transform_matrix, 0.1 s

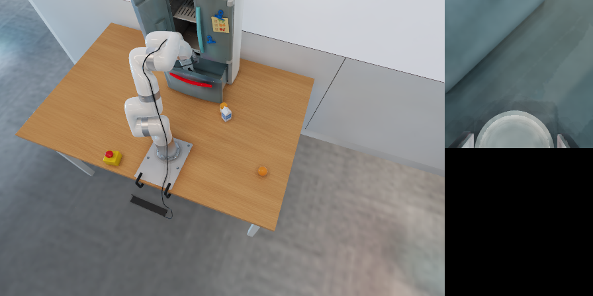R 520 102 71, 13 -13 -98, -71 -71 0, 64. Camera -451 -514 1257, 42 17 -89, 37 -93 -1
matrix: 0.695 -0.708 0.128 0.520 -0.696 -0.707 -0.130 0.102 0.182 0.001 -0.983 0.071; gripper: 0.064

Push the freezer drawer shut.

matrix: 0.696 -0.706 0.130 0.517 -0.694 -0.708 -0.129 0.104 0.183 -0.001 -0.983 0.098
